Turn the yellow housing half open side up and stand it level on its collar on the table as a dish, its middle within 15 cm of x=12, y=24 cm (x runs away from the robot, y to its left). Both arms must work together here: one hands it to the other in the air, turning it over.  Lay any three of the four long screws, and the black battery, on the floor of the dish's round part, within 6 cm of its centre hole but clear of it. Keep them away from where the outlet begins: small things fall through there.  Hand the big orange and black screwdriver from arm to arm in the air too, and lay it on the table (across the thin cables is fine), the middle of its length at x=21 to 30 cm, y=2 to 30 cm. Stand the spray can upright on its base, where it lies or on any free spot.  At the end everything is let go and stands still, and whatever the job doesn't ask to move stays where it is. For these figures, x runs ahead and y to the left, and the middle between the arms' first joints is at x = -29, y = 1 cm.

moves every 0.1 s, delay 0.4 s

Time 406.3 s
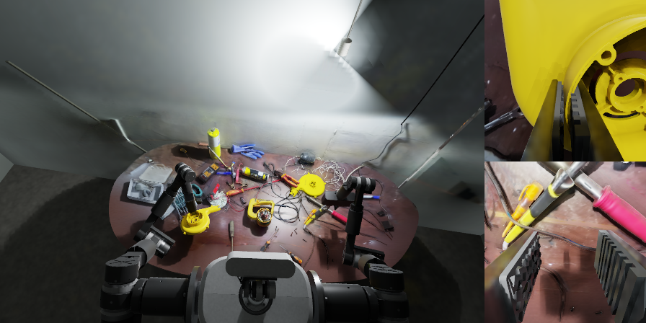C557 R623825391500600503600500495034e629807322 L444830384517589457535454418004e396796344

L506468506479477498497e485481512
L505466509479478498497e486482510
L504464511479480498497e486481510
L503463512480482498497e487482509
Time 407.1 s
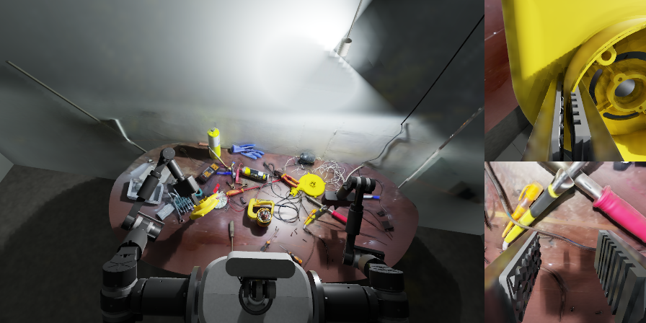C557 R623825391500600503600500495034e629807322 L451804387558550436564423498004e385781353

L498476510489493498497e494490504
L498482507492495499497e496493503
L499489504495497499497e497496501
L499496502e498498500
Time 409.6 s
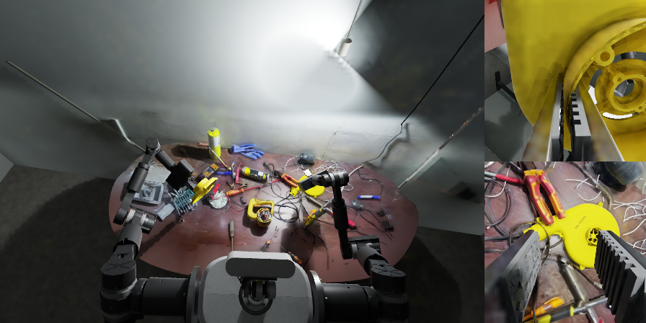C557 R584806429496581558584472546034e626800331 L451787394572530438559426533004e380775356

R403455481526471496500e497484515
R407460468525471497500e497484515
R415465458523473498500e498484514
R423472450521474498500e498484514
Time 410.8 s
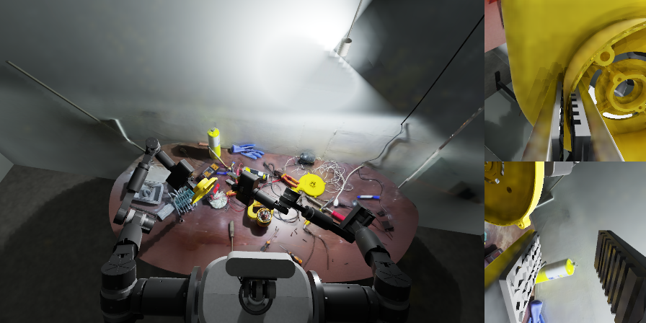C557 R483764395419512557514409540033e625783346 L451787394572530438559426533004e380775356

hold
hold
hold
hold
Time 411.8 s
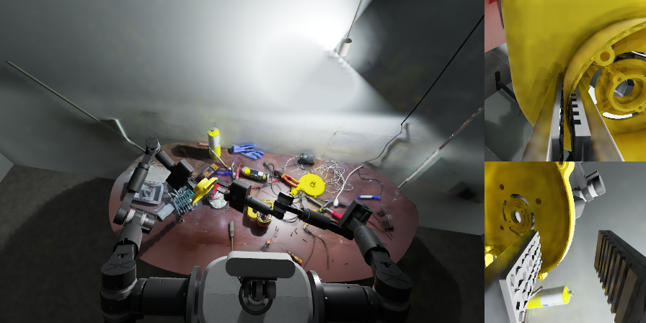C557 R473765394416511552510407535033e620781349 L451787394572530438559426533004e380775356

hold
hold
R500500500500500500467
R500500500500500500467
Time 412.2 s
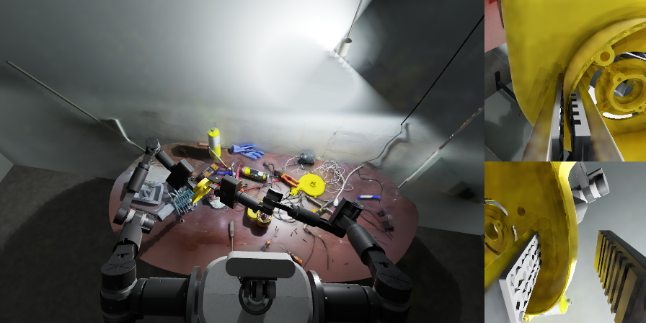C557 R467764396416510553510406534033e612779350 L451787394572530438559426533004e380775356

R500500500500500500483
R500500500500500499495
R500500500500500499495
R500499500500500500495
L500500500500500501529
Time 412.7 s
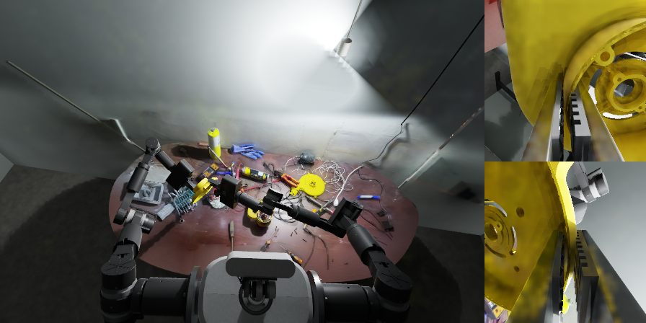C557 R467764396416510553510407534006e612779350 L451787394573530438559426533004e380775356

L500500500500500500529
L500500500500500500516
hold
hold
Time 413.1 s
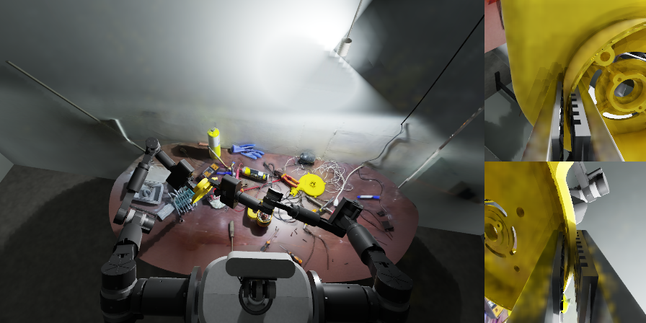C557 R467764396416511553509406533006e612779350 L451787394573530438559426533016e380775356

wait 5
L493498507e500493504
L477493520e501477514
L467486527e501463520
L474483522e501467517
L489490510e500484508
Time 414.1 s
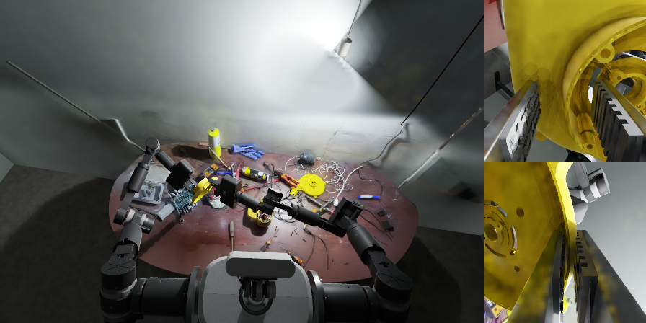C557 R467764396416511553509406534006e612779350 L448787396572530438559426533032e380770359

L499496503
hold
hold
hold
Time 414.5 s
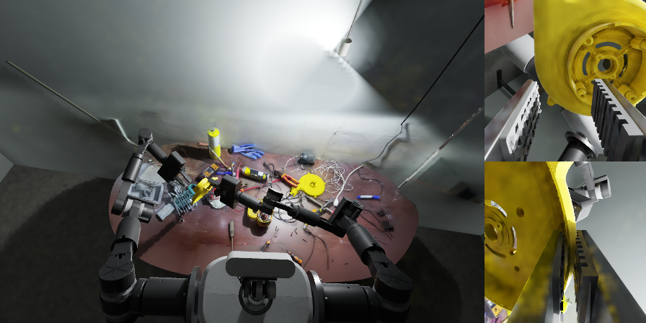C557 R467764396416511553509406534006e612779350 L440783403573530438559427533032e380763363

R500501500e500500500
R500504500497501501495e500501499
R501508500493502501495e499503498
R501513500490502501495e498504497
R501516500487503503495e498505496
R501520499484504503495e497506495
R501523497482505503495e496507494
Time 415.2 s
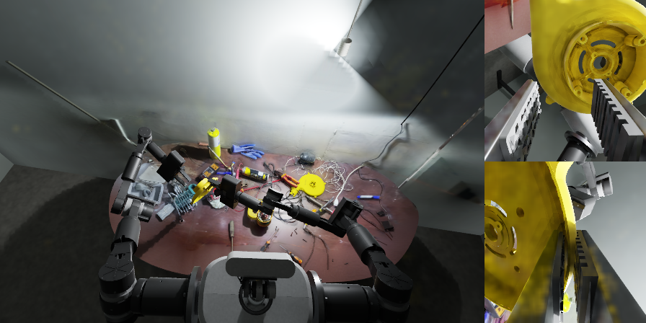C557 R468767397417513554511409540006e612780350 L440782403573530438559427533032e380762363

R502526496480506504495e495508493
R502529495478507504495e495509493
R502532494475508505495e494510492
R503533492474509505495e494511491
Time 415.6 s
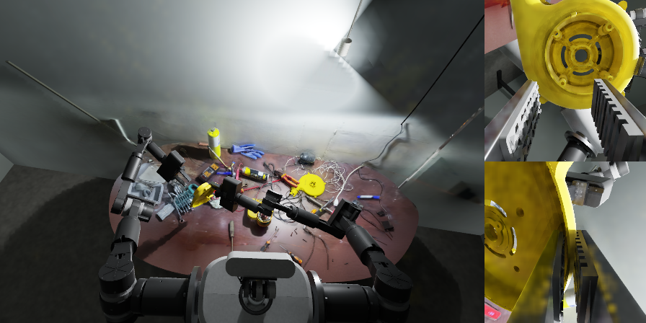C557 R469775396420522555520423560006e610782348 L440782403573530438559426533032e380762363

R504535490473510505495e494511490
R504535487473511505495e494511490
R505536485473512504495e493511489
R506536483472513504495e493511489
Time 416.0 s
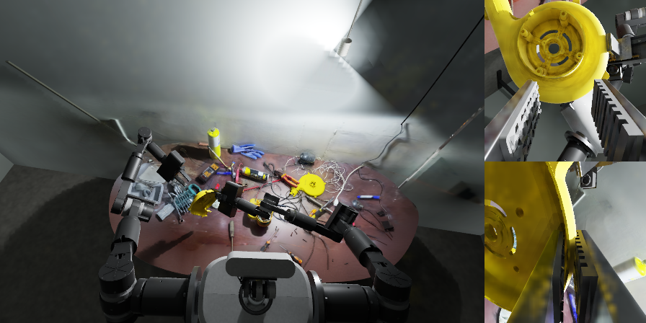C557 R470787394424535555533448579006e608785345 L440782403573530438559426533032e380762363

R506536482471515504495e493511488
R507536479471516504495e492511488
R507535477473516503495e493511487
R508534476473516502495e493511487
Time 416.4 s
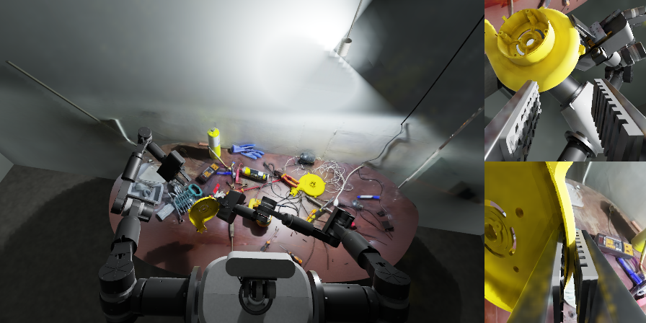C557 R472802388430551550552487585006e606790341 L440782403573530438559426533032e380762363

R508532474474517502495e493510487
R508530474475518501495e493510488
R508528473477517500495e493509488
R508525472478516500495e494509488
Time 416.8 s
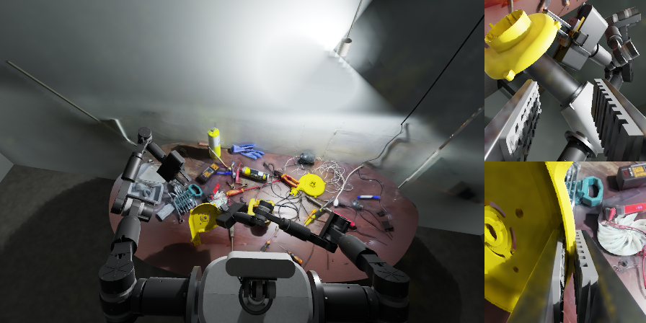C557 R476818379438567542571524566006e603794336 L440782403573530438559426533032e380762363

R509523473479516500495e495509488
R509521475481516499495e495508489
R508518475483515498495e494506490
R507516477484514498495e494506491
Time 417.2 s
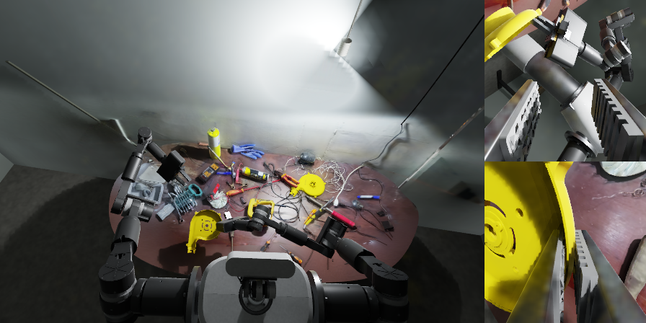C557 R479830368447579531584544532006e600798332 L440782403573530438559426533032e380762363

R506514479486512498495e495505491
R506511481489510498495e496505493
R505508484491509498495e497504494
R504507487492507498495e497503495
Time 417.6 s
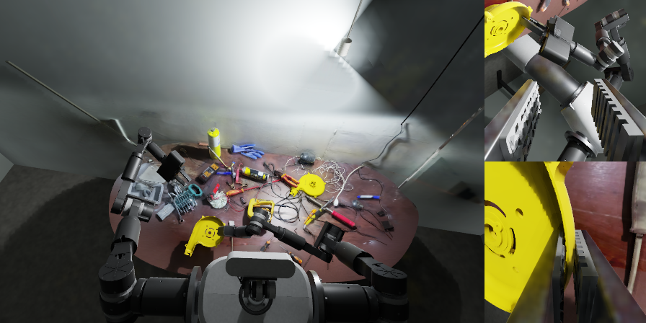C557 R484839357455587519588547495006e597801327 L440782403573530438559426533032e380762363

R502505491495505499495e498502496
R501503495497503499495e499501498
R501501497e499500499
hold
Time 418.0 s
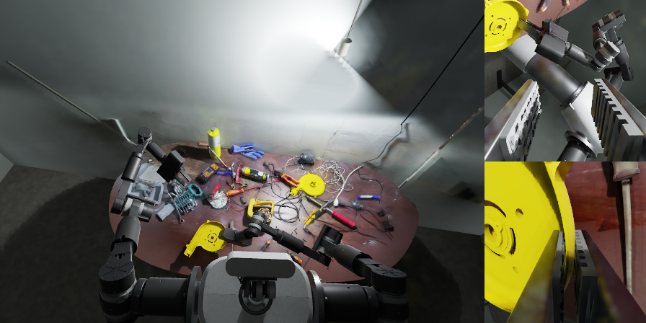C557 R485842351459590513588543479006e596803325 L440782403573530438559426533032e380762363

hold
hold
hold
R498512501500501501495e503504495
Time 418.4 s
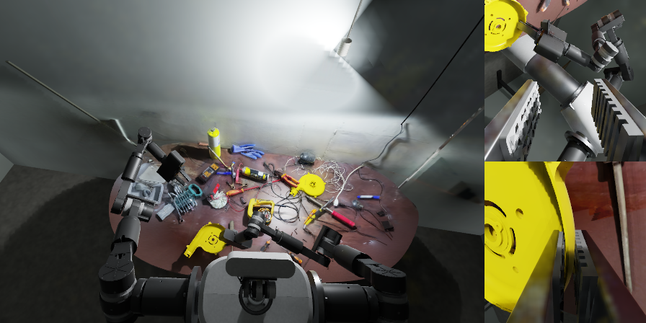C557 R486843350460591512588542476006e596803324 L440782403573530438559426533032e380762363

R496534501501503503495e508512485
R499540498501503502495e509513482
R502523496e505507490
R501506498
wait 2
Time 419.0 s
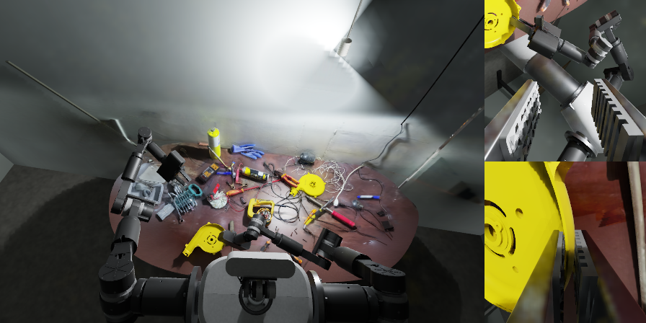C557 R484853350457589514585545473006e597805321 L440782403573530438559426533032e380762363

hold
R500499500500500501514
R500500500500500500513
R501500500500500500506
hold
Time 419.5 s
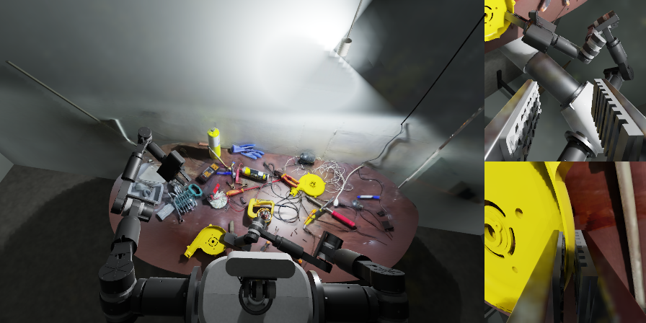C557 R485854350458589514585545473009e598807319 L440782403573530438559426533032e380762363

hold
hold
hold
hold
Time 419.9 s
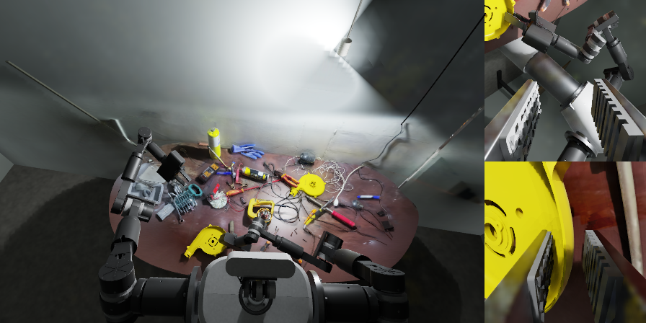C557 R485854350457589514585545473019e598807319 L440782403573530438559426533032e380762363

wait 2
R504489499e502499503
R515464496e509496509
R525446494e513493515
R522456496e512494513
R510481500e505497506
R502496501
hold
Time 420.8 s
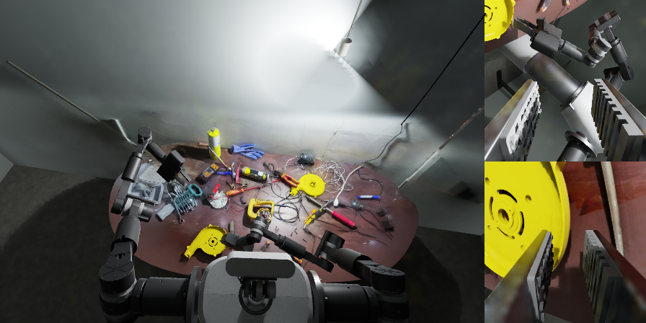C557 R491840346457589513585545473019e600806321 L440782403573530438559426533032e380762363

hold
hold
R517506508499501497500e508501500
R560520528497504489500e529504500
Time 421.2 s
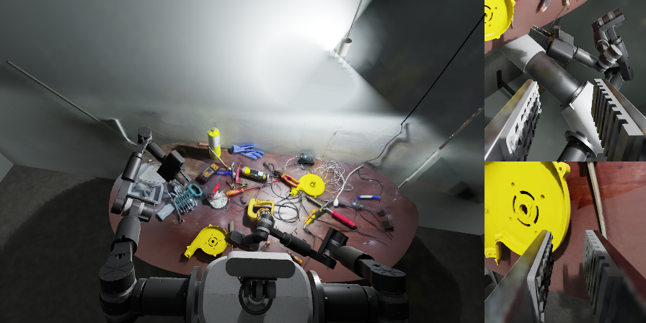C557 R493836346457589514585545473019e605805323 L440782403573530438559426533032e380762363

R611531545495507481500e554504498
R648530550492509476500e571502496
R657520540491508477500e574497494
R640508528492507481500e567494492
R593501514495506487500e544494494
R537500505499503495500e518497498
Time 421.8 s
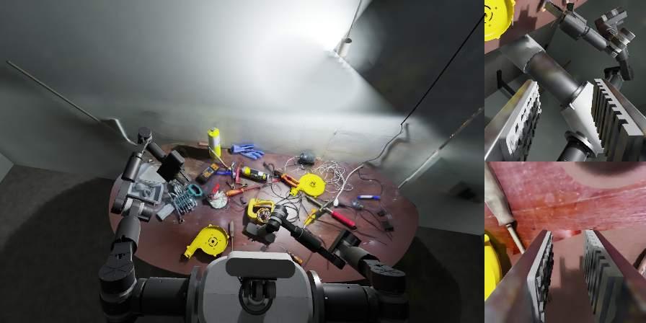C557 R534846360481598508591520464019e620806322 L440782403573530438559426533032e380762363

R507500501
R501500500
hold
hold
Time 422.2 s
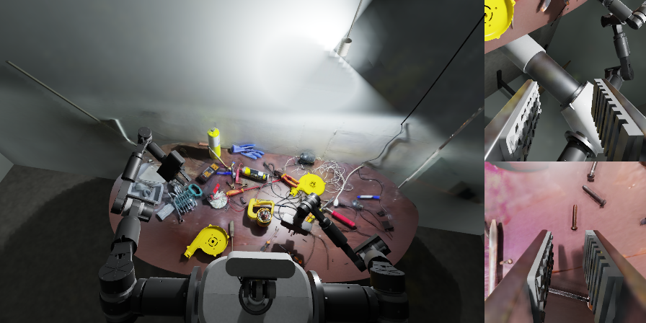C557 R574848366501600500590499457019e639804319 L440782403573530438559426533032e380762363

R499514500e500503495
R498540499e501508485
R500546495e501510483
R502525493e501505490
R501506497
hold
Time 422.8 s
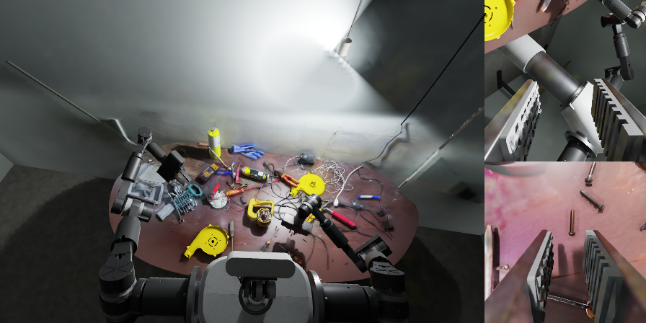C557 R573857366499600501590501457019e640805317 L440782403573530438559426533032e380762363

hold
hold
R500500500500499500487
R500500500500499500487
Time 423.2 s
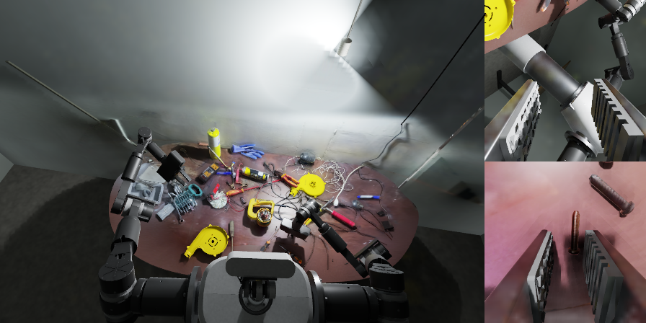C557 R573861365499600501590501457019e641807314 L440782403573530438559426533032e380762363

hold
R500500499
hold
hold
R500500500500500500506
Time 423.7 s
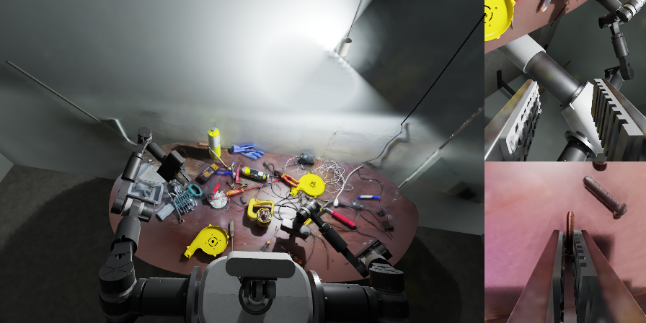C557 R574861365500600500591500458005e640807315 L440782403573530438559426533032e380762363

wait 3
R495484493e496499503
R488456479e491498509
R487452477e490497510
R492474490e494498506
R497494499
hold
hold
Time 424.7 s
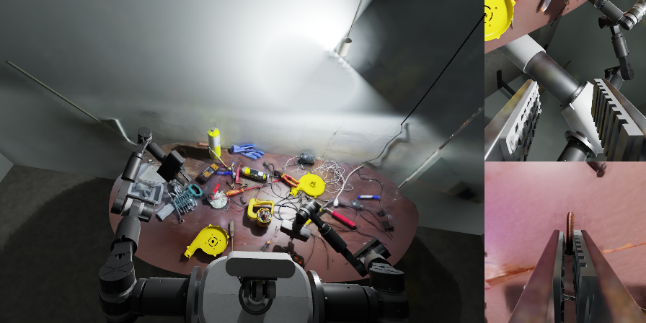C557 R570847357500600500591500458005e639807316 L440782403573530438559426533032e380762363

hold
R493500501500498501500e495499503
R472501505499492504500e484498510
R445501508499485507500e469495519
R420500509500479509500e456490527
R404497506501474511500e446484531
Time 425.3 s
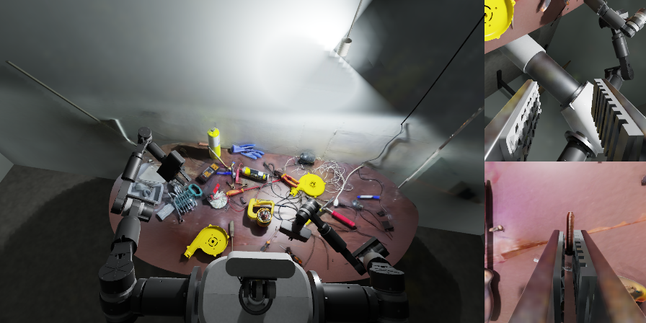C557 R567847358499600500592501461005e634806319 L440782403573530438559426533032e380762363

R394493503503470511500e438478533
R395490499505469509500e434471532
R397488495507469508500e433465529
R406488493509471506500e436462524
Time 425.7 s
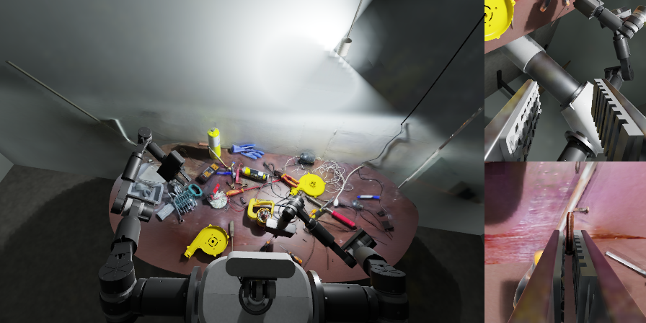C557 R538848362486599498598513488005e621802327 L440782403573530438559426533032e380762363

R420489493510474504500e442462518
R435490495509479503500e451465512
R453492497508485502500e463472507
R473494498505491501500e478483503
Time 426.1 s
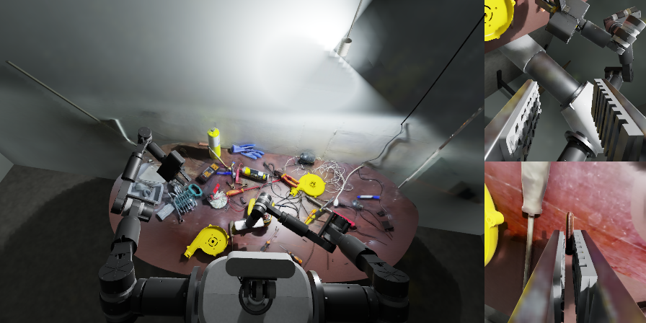C557 R496845362475597499591523534005e597790339 L440782403573530438559426533032e380762363

R490498499502496500500e490493501
R498499500
hold
hold
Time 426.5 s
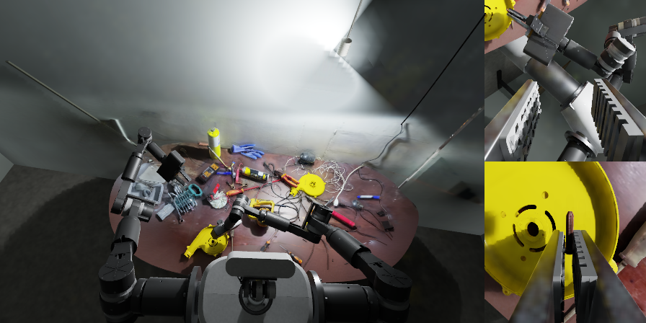C557 R476842361472596503579521557005e582780344 L440782403573530438559426533032e380762363

hold
R500511501e499503497
R501532504e499510492
R502537503e499511491
R502521500e499506495
R501505499
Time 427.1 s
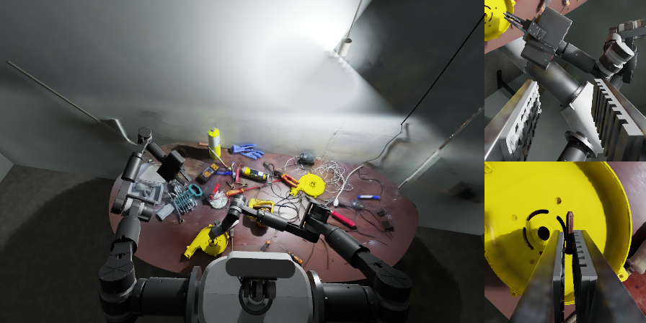C557 R475842362472596504579521558005e580779343 L440782403573530438559426533032e380762363

hold
hold
hold
R500500500500500500514
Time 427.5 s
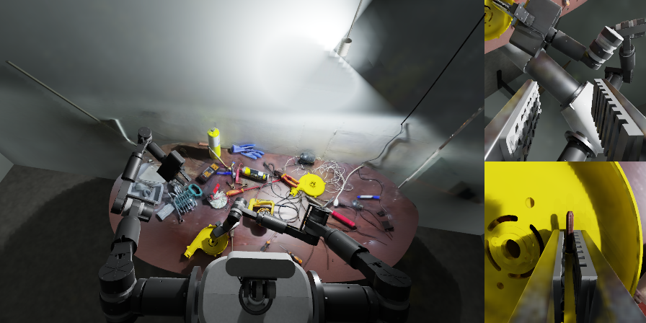C557 R476852363472596503579521558005e580781342 L440782403573530438559426533032e380762363

R500500500500500500513
R500500500500500500505
hold
hold
hold
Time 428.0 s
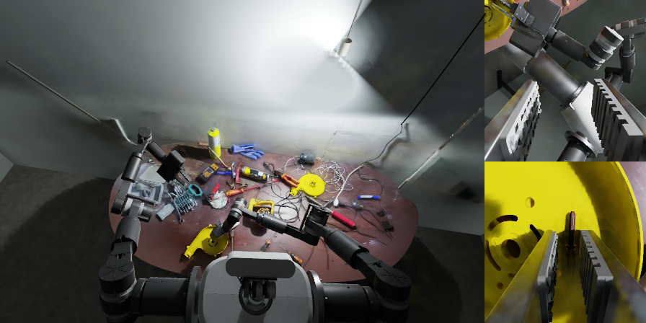C557 R476852363472596503579521557019e580781342 L440782403573530438559426533032e380762363

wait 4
R501494496e501499501
R503480487e505498504
R507465476e510497507
R512458469e513497508
R518457468e515496509
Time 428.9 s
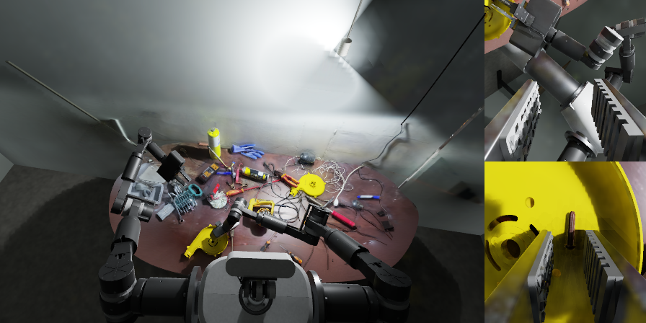C557 R476852362473596503579520558019e581781342 L440782403573530438559426533032e380762363

R518464472e513496508
R514479483e509498505
R506492494e504499502
hold
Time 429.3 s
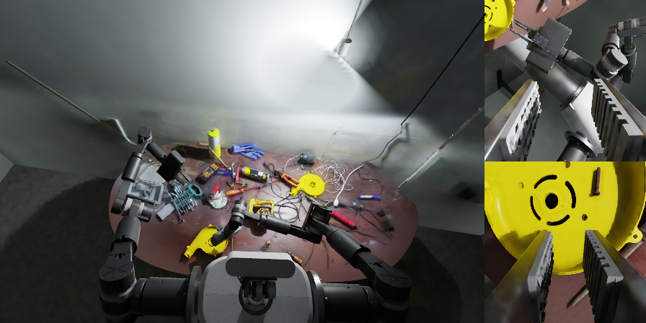C557 R480836349473596503579521557019e584780344 L440782403573530438559426533032e380762363

hold
hold
hold
R507503504500500499500e505500502
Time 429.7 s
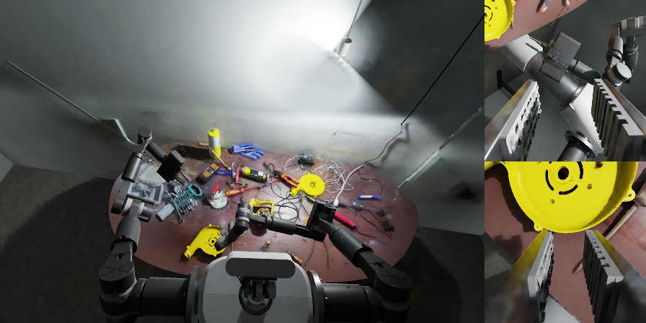C557 R483830344472596503579521558019e588780346 L440782403573530438559426533032e380762363

R526512515500501497500e521502505
R552522528500502495500e543504509
R577529538500504493500e564503511
R597531543499505491500e579500509
R610528541499505490500e587496504
R618524536499506490500e592490498
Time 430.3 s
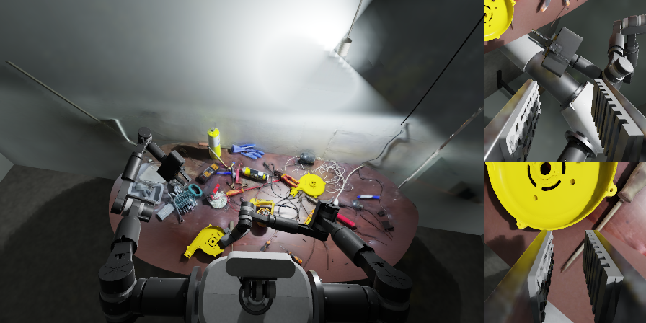C557 R494835349476597503580518557019e598780347 L440782403573530438559426533032e380762363

R618517528499506491500e591485491
R611511521499505491500e583481486
R595505513499504492500e568481484
R574501507499504494500e552483484
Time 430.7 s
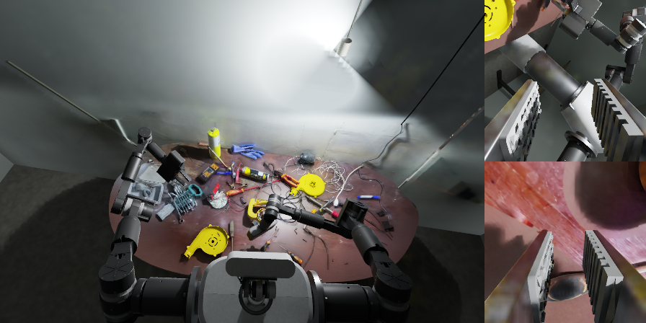C557 R537846363489599502585509552019e629778347 L440782403573530438559426533032e380762363

R545500503499503497500e532489489
R518500501e513495495
R504500501
hold
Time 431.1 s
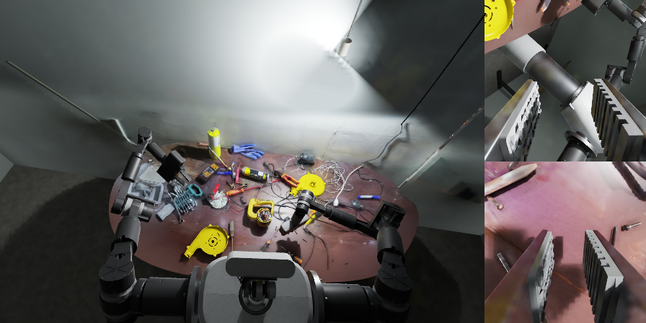C557 R576849367499600500588501547019e656773342 L440782403573530438559426533032e380762363

hold
hold
R500513501e498506498
R500539503e495516492
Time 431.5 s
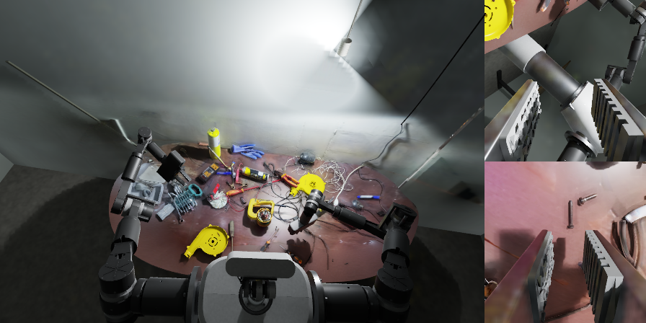C557 R581849368500600500589500546019e662772339 L440782403573530438559426533032e380762363

R502545501500499499500e494519491
R501525496e496511495
R500506497
hold
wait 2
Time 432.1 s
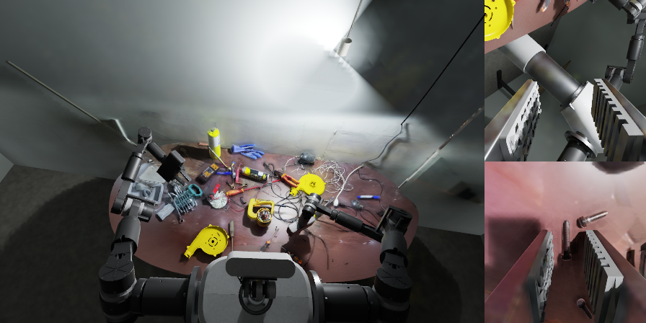C557 R581861368501600500588499547018e660775338 L440782403573530438559426533032e380762363

R500500500500500500487
R500500500500500500487
hold
hold
hold
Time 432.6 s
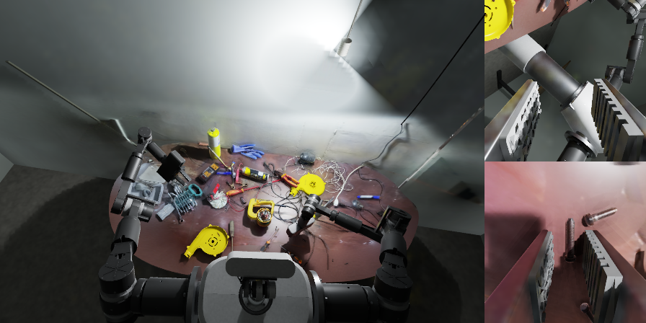C557 R581861368500600500588500547006e660775338 L440782403573530438559426533032e380762363

hold
R500500500500500500506
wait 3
R494484493e500496503
R487455478e500488509
R487451476e501486510
R494475491e501492505
R499493499
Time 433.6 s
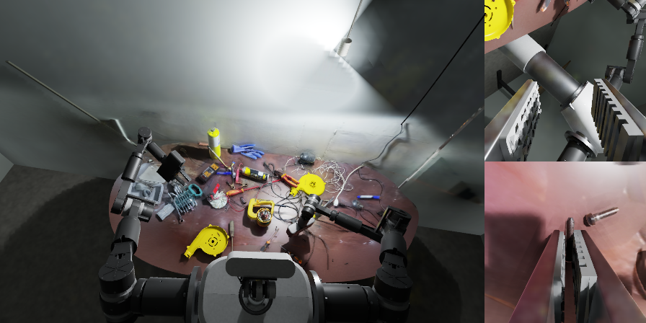C557 R581859367501600499589499547005e660774338 L440782403573530438559426533032e380762363

hold
hold
hold
R492501502500500501500e495501502
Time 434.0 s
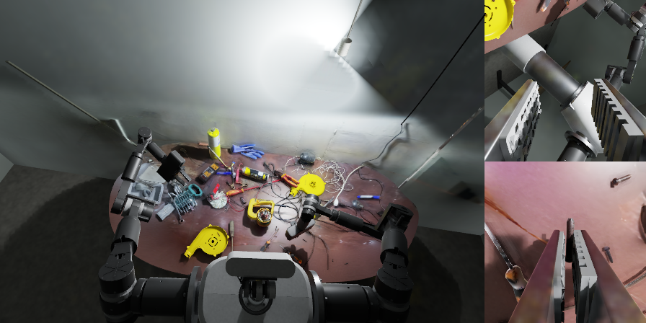C557 R577847360500600500588500547005e659772341 L440782403573530438559426533032e380762363

R471503504500500503500e480504509
R443505504500500506500e459507516
R417505503500500508500e440508521
R398503499500500508500e423506522
R386499493500499509500e412502519
R382494485500498510500e409497513
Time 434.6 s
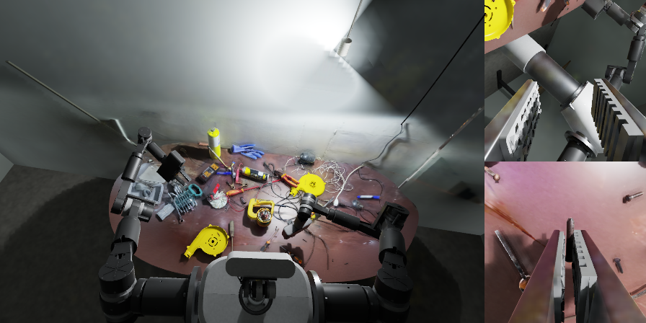C557 R561848363494600500589505546005e646773345 L440782403573530438559426533032e380762363

R385489479501498509500e409492506
R397486475502498507500e416488500
R411485474502498506500e427486495
R432486477501498505500e445487493
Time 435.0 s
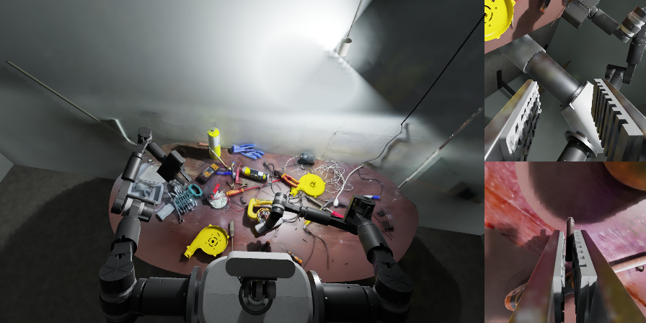C557 R516848362481598501587516546005e616773352 L440782403573530438559426533032e380762363

R459490485501499503500e467491495
R483495493e487496498
R496499498
hold
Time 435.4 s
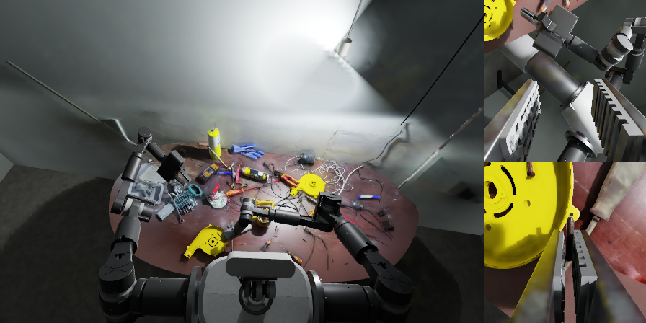C557 R484843354474596503585522548005e592770353 L440782403573530438559426533032e380762363

hold
hold
R499511499e500506497
R498531498e499515491
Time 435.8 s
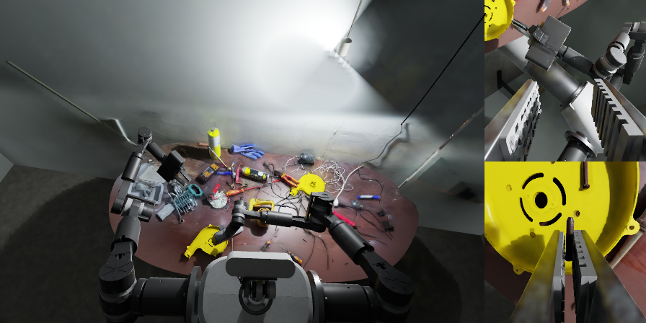C557 R480842354473596504585522548005e586770351 L440782403573530438559426533032e380762363

R499535496e499516490
R500519496e500509494
R500505498
hold
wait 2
